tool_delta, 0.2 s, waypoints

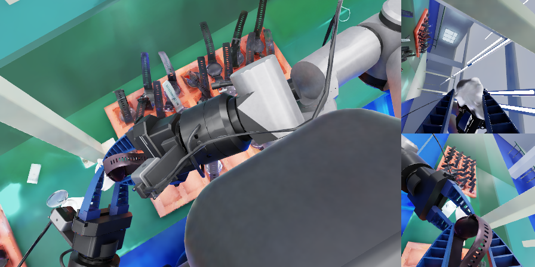R -141 579 73, -83 50 -24, -50 -49 72, 44. L -157 602 66, 20 -25 95, -48 -87 -12, 43. Camera 897, 0 97 22, 100 0 0

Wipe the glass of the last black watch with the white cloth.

R499498500500500500456 L499525501499499500457
